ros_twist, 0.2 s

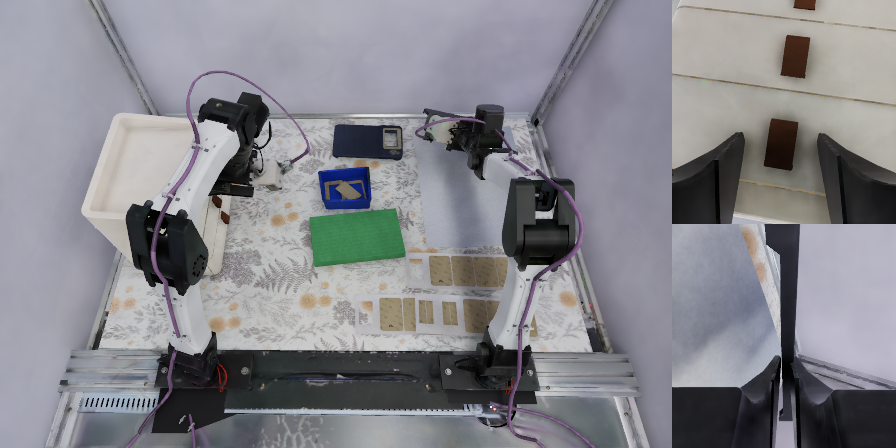R 591 -324 125, 87 11 -48, 50 -22 84, 9. L 365 295 204, 15 33 -93, -99 -1 -16, 56. Camera -182 7 951, 51 2 -86, 1 -100 -1

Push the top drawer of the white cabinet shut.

right_twist: {linear: {x: 0.011, y: -0.003, z: -0.042}, angular: {x: -0.28, y: -0.02, z: 0.06}}
right_gripper: {position: 0.000}
left_twist: {linear: {x: 0.000, y: 0.000, z: 0.000}, angular: {x: 0.00, y: 0.00, z: 0.00}}
left_gripper: {position: 0.056}
